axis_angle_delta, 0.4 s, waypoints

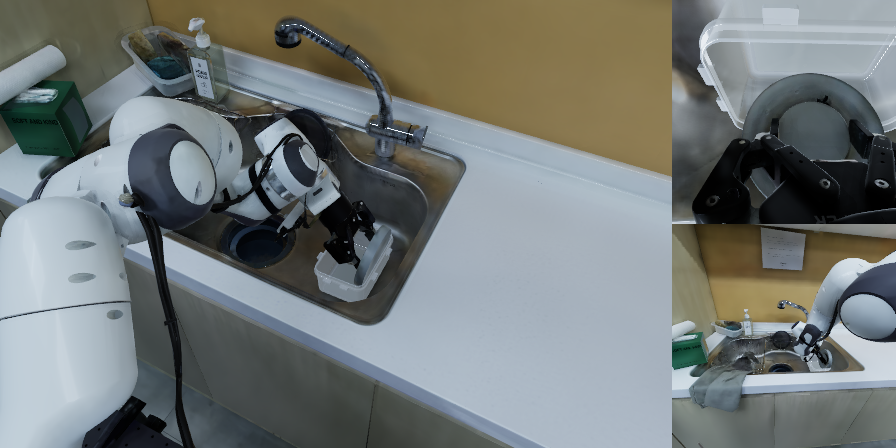R 657 -2 187, -3 -65 -76, 100 -3 -1, 73. Camera 4 -240 1051, 60 29 -74, 44 -90 0

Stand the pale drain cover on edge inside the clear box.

position: 0.5 -0.2 -2.0; rotation: 0.45 -0.89 -0.08 0.5; gripper: 3.3
